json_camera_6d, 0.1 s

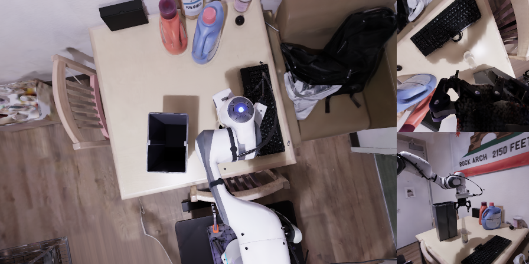R 105 -45 977, -1 4 100, -36 93 -4, 87. Camera 1251, 0 -4 -100
{"arm": {"position": [0.105, -0.045, 0.977], "rotation": [0.932, 0.362, -0.005, -0.362, 0.931, -0.037], "gripper": 0.087}}

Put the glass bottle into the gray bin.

{"arm": {"position": [0.109, -0.045, 0.978], "rotation": [0.938, 0.347, -0.006, -0.347, 0.937, -0.026], "gripper": 0.088}}
